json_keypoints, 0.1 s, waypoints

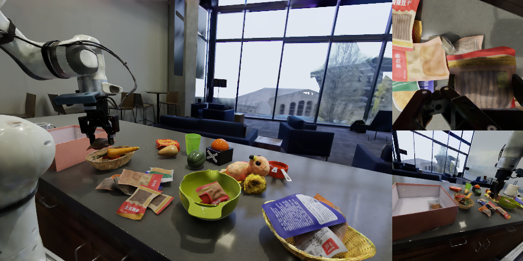R 324 114 167, 0 -11 -99, -21 97 -11, 71. Camera -127 -444 382, 89 39 -23, 41 -91 4
{"arm": {"points": [324.5, 126.8, 285.8, 333.8, 69.6, 171.4, 315.0, 157.7, 161.7]}}

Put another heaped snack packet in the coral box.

{"arm": {"points": [332.5, 177.7, 294.1, 336.0, 124.7, 177.5, 318.1, 212.5, 171.6]}}
